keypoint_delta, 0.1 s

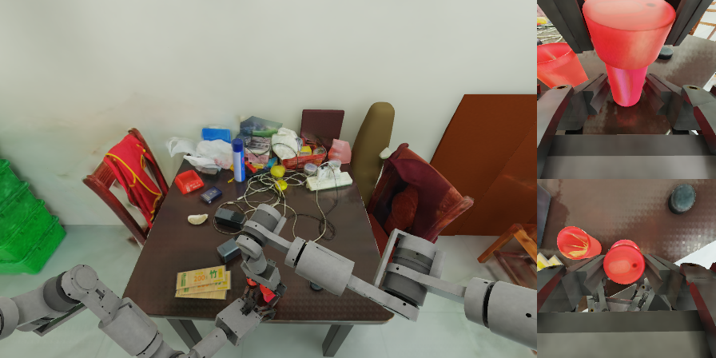R -5 806 364, 11 97 19, 87 0 -50, 50. L -3 867 368, 57 45 69, 77 0 -64, 47. Base. Camera 900, 0 68 73, 100 0 0

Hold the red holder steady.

R501503499506500498495500504 L500500500497500503503500497 B500500500
